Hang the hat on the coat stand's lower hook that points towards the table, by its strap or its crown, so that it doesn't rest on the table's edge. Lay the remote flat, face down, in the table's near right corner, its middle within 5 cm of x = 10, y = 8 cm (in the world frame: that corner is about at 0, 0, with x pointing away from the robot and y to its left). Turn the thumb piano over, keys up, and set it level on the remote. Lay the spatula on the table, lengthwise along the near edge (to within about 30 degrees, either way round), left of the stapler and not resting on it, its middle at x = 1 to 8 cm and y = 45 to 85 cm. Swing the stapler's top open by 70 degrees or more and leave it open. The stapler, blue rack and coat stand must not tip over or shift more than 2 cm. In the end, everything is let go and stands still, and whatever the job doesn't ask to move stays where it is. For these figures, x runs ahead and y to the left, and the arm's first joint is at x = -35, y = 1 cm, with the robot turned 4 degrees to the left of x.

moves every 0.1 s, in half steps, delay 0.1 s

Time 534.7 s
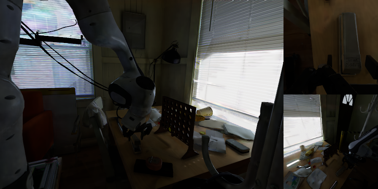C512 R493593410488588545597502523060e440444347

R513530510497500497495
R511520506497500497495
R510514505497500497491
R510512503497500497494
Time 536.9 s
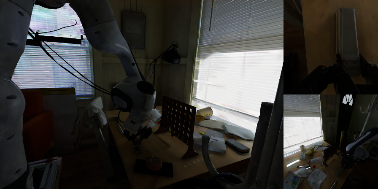C512 R495597412489589543597501523033e443447352

R499496498
R499492498496500500490
R498484501490500497490
R498476501486500497490
R499470503481500495490
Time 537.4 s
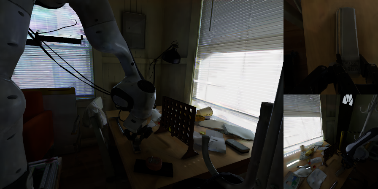C512 R495597412489591541597502523033e442447352

R498464505480500493490
R498458505479500491490
R496456506479500491490
R495454504477500492490
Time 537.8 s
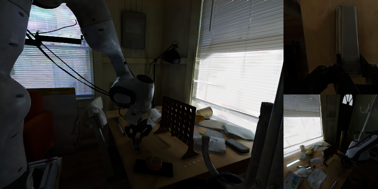C512 R495596413491596528597503523033e440446353

R494454502477500492490
R496454500477500492490
R497452499476502492490
R497450499474502495490
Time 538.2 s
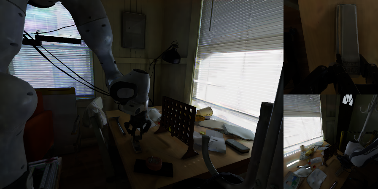C512 R496593414497599513597500524033e436445354

R499448503473502496490
R498446507471502497490
R498444512468502495490
R496444517465502494490
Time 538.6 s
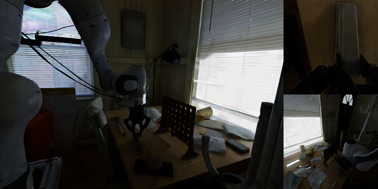C512 R496589414502600497597499523033e433445355

R495446521462500496490
R495452526459500495490
R497454529457500493490
R495458532456500492490
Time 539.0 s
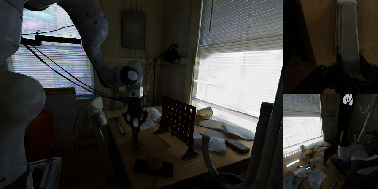C512 R494584417505597478597500523033e430446359

R495460532453500491490
R495464532453500491490
R495466532451500491490
R496470534451502491490
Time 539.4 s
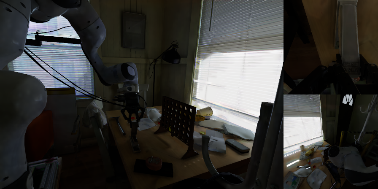C512 R491580421511589457597499523033e427453369

R495474536451502491490
R496476538452500493490
R494478539452500493490
R497480536455500496490
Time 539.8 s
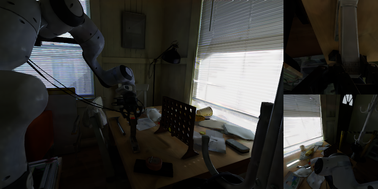C512 R490579425517576437597498523033e424464381

R499480535458502497490
R501480530465502499490
R504480526470502501490
R506480521480502504490
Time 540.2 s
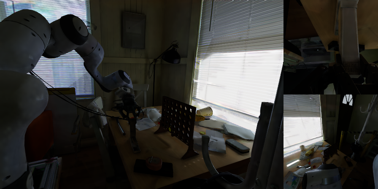C512 R489579430521561424597496523033e422477391

R508480516485502506490
R511482511493502509490
R510482505495504510490
R509482501498504512490
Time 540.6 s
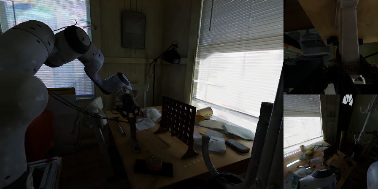C512 R489579432523554419597495524033e423485395

R508482499499504513490
R506482498501502513490
R501484497501502513490
R497486497500502511490
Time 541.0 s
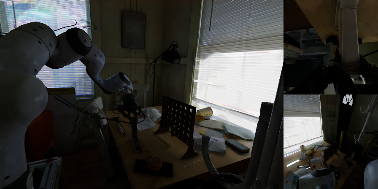C512 R491578432522554419597496523033e424486395

R490490497499502509490
R488492498500500506490
R489496500
R491498499
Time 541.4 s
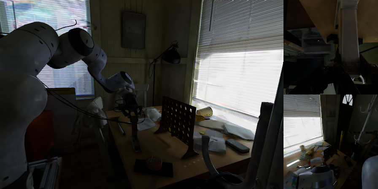C512 R491577432519555418597500523033e426486395

R494500496
R496500495
R498502494
R498502494
R498502494
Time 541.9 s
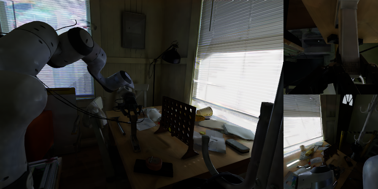C512 R490576433519555419597500523033e426486395

R499502496
hold
hold
hold
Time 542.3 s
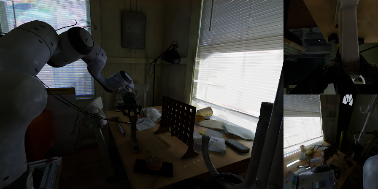C512 R490576432518555418597501522033e426485395

R499502503
R500502504
R501502504
R503502503
R505502502
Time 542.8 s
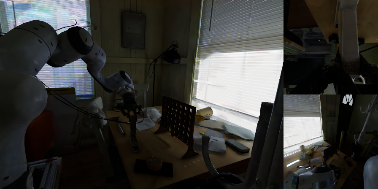C512 R489576432518555418597501523033e425485395

R505502502
R503502501
hold
hold
hold
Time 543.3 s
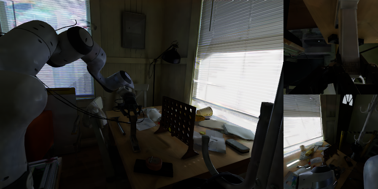C512 R490576432519555419597500523033e425485395

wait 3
R502508499
R502514499
R500512500500502500526
R500510500500502500526
R501508502500500500526
R501508502500500500517
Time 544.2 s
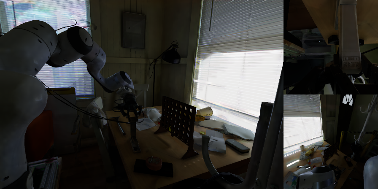C512 R490577432519555419597500523045e425485395

R501508502500500500509
R501506502
R499500509
R497494519
R492476540
R487460561
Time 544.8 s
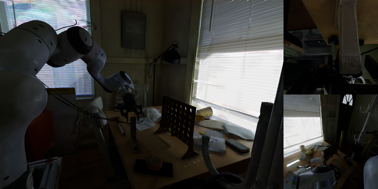C512 R490577433519556419597500523059e425485395

R486434563496500501513
R491418559496500501513
R499416541494500502522
R510418524495500504513
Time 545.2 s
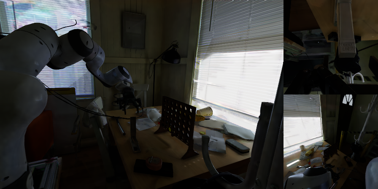C512 R487568440520557420597498523072e425487396

R515436511495500504516
R515452505495500504508
R513470501493500505500
R508482499493500503500
